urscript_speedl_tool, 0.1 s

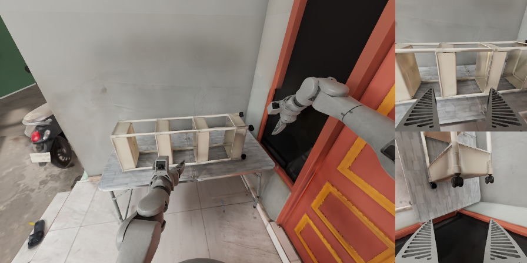R 409 428 753, -1 77 63, -1 -63 77, 119. L -124 529 548, -2 35 94, 100 0 2, 119. Base. Camera 733, 0 55 84, 100 -1 0

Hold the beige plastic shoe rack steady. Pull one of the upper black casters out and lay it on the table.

speedl(in_tool([0.000, 0.000, 0.000, 0.00, 0.00, 0.00]), a=5) # right
rq_move(3) # right
speedl(in_tool([0.000, 0.000, 0.000, 0.00, 0.00, 0.00]), a=5) # left
rq_move(2) # left
set_base([0.052, -0.006, 0.05])
